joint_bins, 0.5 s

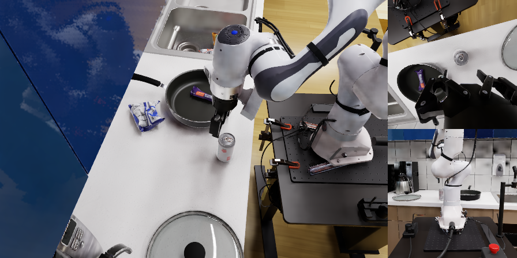R joints 15 -14 -5 -147 -3 134 32, 425 73 157, 1 -1 -100, 37 93 -1, 87. Camera 488 640 898, 2 -60 -80, -100 -4 0

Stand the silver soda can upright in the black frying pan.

129 128 127 128 128 128 128 255
